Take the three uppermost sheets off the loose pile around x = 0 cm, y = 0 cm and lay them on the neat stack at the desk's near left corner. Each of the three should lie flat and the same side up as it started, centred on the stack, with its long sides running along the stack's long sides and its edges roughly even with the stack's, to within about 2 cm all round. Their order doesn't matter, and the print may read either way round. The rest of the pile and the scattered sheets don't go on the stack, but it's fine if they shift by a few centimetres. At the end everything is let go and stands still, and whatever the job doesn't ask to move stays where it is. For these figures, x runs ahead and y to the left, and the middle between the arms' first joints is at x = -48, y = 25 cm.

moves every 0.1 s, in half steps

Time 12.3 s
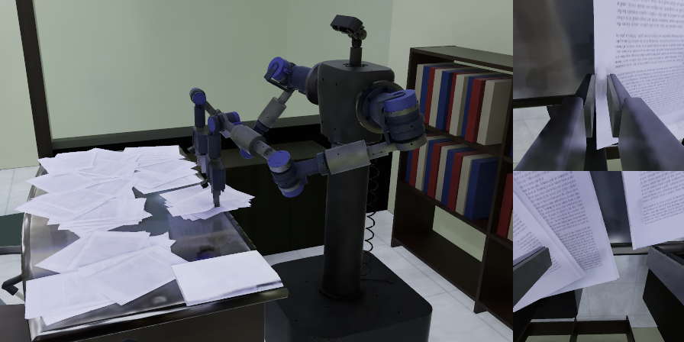C521 R441702798499600499469501595090e493688825 L465702695501600507474494596010e522639627

L511510406507512495491e526570432
L509512377508508498491e539580421
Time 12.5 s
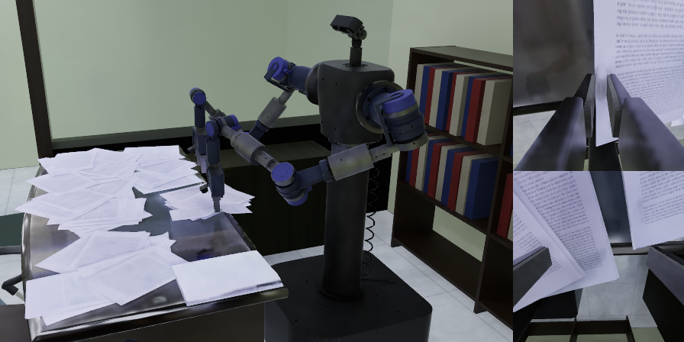C521 R441702798499600499469501595090e493688825 L466703684503600509479491597010e525647619

L508516349510506499491e551586412
L513518320506502501491e564586410
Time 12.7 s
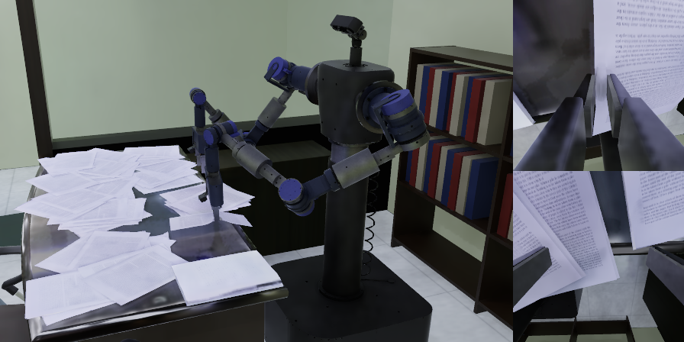C521 R441702798499600499469501595090e493688825 L467704666503599513482488598010e531656610

L524518296501496503491e575584409
L539520281498490503491e585578412
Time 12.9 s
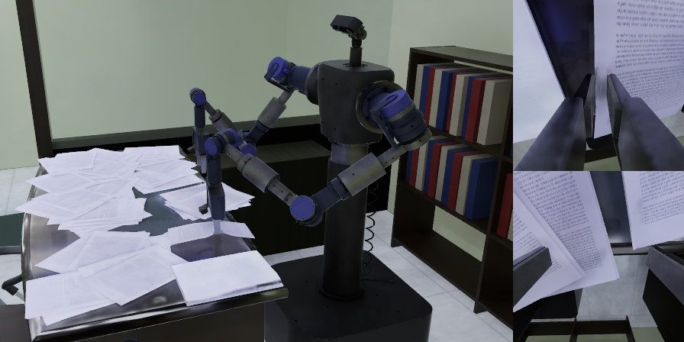C521 R441702798499600499469501595090e493688825 L470706644501599513480488597010e540665600

L554520274495486502491e589568417
L568516282493486501491e588556428
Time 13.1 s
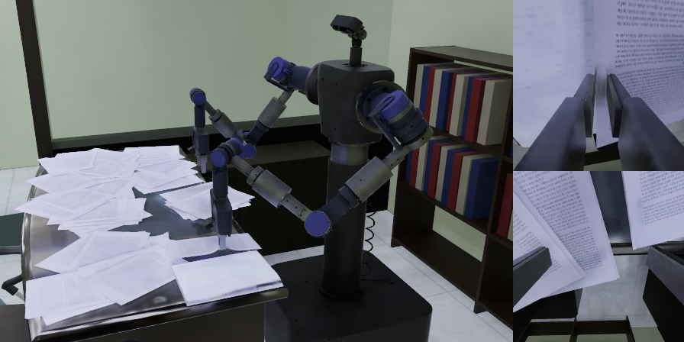C521 R441702798499600499469501595090e493688825 L474707625500599511477489597010e547670593

L575508302490486501491e582544438
L575504336491486500491e571532450
